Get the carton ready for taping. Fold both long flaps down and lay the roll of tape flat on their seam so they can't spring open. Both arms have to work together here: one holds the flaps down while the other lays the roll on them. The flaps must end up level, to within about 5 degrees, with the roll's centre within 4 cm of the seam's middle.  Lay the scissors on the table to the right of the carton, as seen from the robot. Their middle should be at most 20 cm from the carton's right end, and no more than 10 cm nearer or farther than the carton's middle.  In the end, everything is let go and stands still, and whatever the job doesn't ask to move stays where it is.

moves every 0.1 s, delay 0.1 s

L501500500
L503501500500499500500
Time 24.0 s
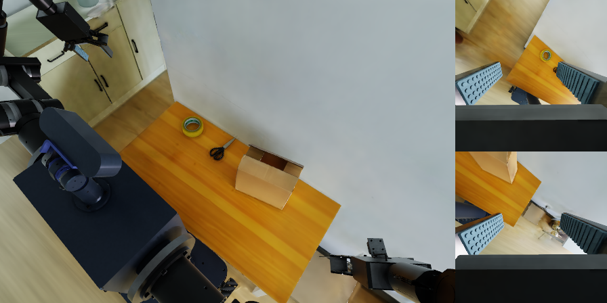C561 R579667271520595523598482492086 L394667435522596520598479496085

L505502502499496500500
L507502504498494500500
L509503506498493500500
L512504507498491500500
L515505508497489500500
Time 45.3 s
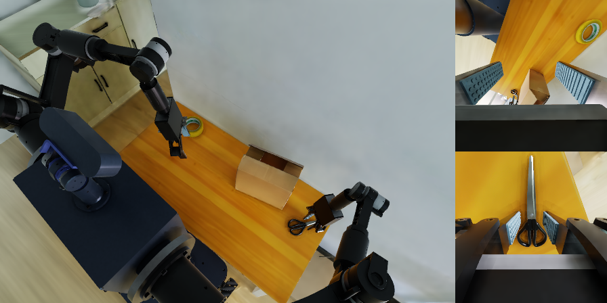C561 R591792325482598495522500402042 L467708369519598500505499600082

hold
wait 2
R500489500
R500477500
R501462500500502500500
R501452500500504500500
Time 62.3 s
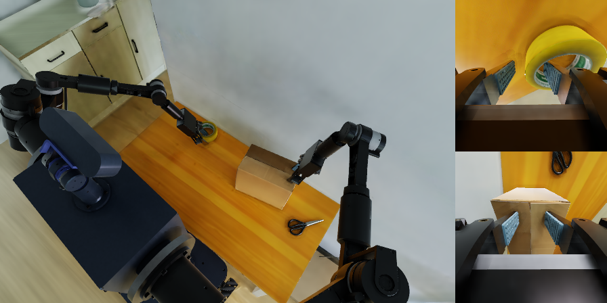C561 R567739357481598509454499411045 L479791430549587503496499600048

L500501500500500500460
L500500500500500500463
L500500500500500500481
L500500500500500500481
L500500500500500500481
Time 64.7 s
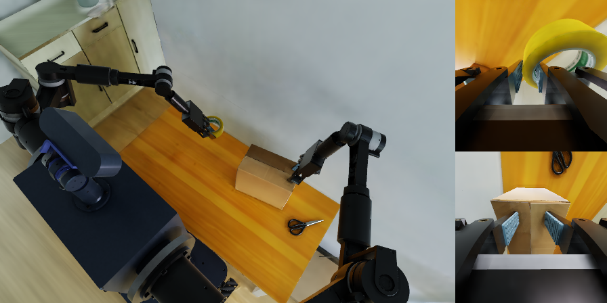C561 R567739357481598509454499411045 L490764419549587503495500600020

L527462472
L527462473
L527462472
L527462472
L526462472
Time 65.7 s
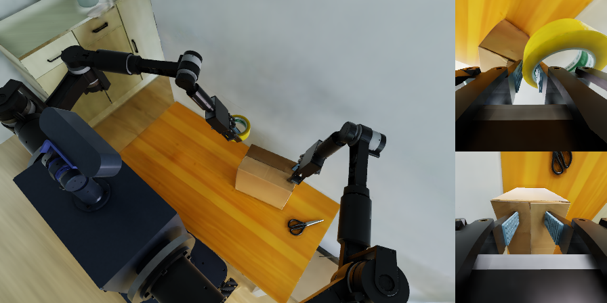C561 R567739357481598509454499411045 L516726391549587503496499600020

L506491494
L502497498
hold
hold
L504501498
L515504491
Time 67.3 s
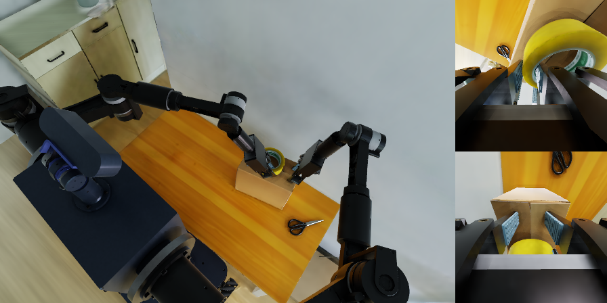C561 R567739357481598509454499411045 L547733357549587502497499600020

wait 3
L500501500
L500502500
L500503500
L500503500
L500503500
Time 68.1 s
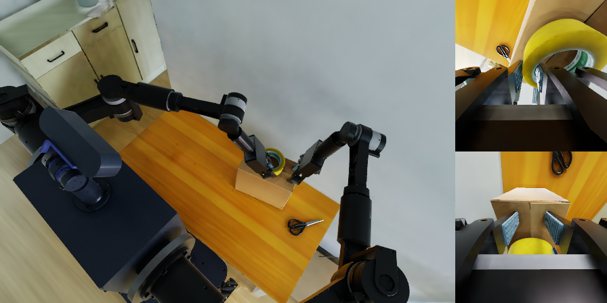C561 R567739357481598509454499411045 L547733357549587503496499600020

L500502500
L500502500
L500503500
L500503500
L500502500
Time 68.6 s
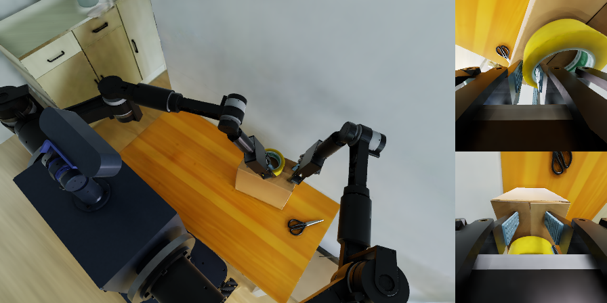C561 R567739357481598509454499411045 L547735357549587503497499600020

L500502500
L500503500
L500503500
L500503500
L500502500
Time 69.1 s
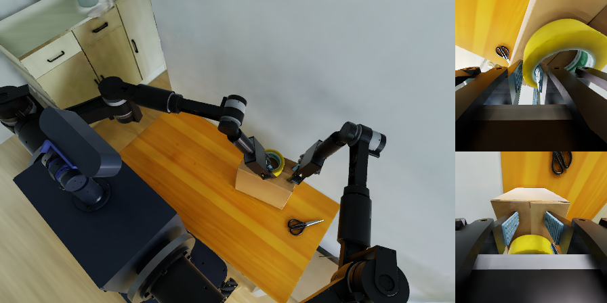C561 R567739357481598509454499411045 L547736357549587503497499600020

L500502500
L500503500
L500500500
L500500500
L499500500
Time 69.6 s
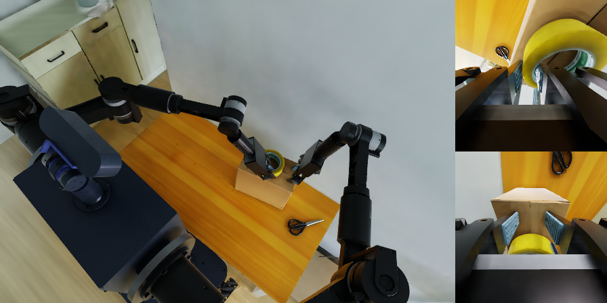C561 R567739357481598509454499411045 L547736357549587503497499600020

L499499500
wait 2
L500500500500500500523
L500500500500500500523
L500500500500500500521
L500500500500500500508
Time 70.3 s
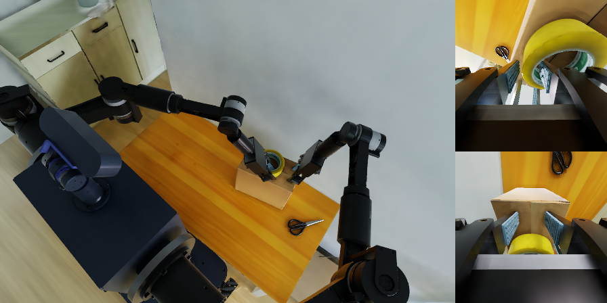C561 R567739357481598509454499411045 L547736357549587503496499600037

hold
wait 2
R502490499 L496490499
R504480498 L492480500
R506467497 L487467500
R508458496 L484459500
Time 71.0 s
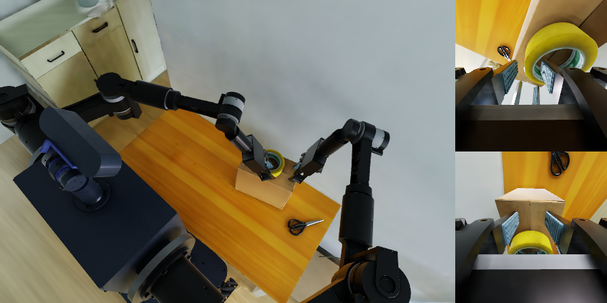C561 R567734357481598509454499411045 L544731357549587502497499600040

R509456497 L483457501
R508458497 L483457501
R506467498 L487467501
R505476499 L491477501
R502488500 L496489501
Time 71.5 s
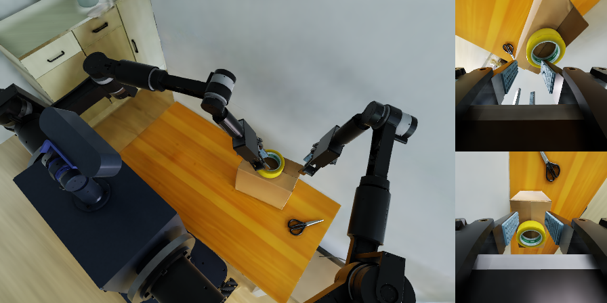C561 R572715355481598509454499411045 L537711357549587503497499600040

R500496500 L499496501
hold
hold
hold
hold
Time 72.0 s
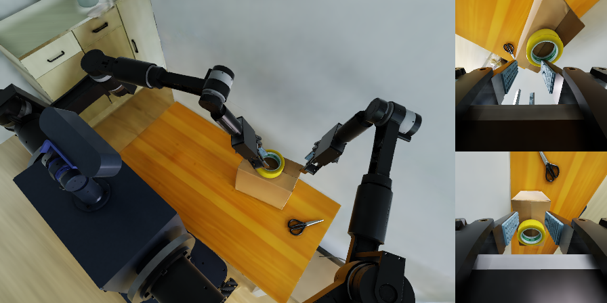C561 R572713355481598509454499411045 L536709357549587503496499600040

hold
hold
hold
hold
hold
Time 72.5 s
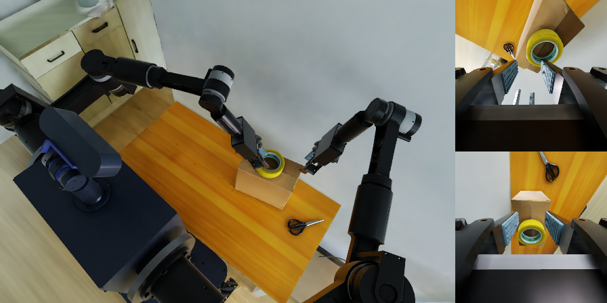C561 R572713355481598509454499411045 L536709357549587503496499600040

hold
hold
hold
hold
hold
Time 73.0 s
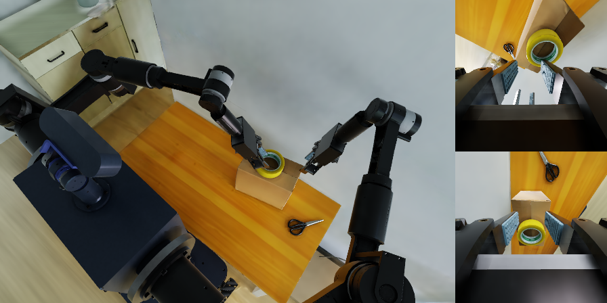C561 R572713355481598509454499411045 L536709357549587503496499600040

done
